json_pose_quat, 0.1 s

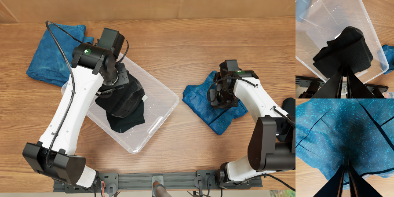R 288 -257 52, -3 -1 -100, -7 -100 2, 9. L 317 136 227, 15 -7 -99, 25 -96 10, 9. Camera 30 35 898, 33 -1 -94, -3 -100 0
{"right": {"position": [0.288, -0.257, 0.052], "rotation": [0.007, 0.999, -0.037, -0.014], "gripper": 0.009}, "left": {"position": [0.317, 0.136, 0.227], "rotation": [0.043, 0.988, 0.130, 0.071], "gripper": 0.009}}

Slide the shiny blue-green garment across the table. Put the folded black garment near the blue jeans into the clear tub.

{"right": {"position": [0.263, -0.244, 0.056], "rotation": [-0.002, 0.998, -0.059, -0.011], "gripper": 0.000}, "left": {"position": [0.331, 0.147, 0.170], "rotation": [0.017, 0.988, 0.147, 0.032], "gripper": 0.000}}
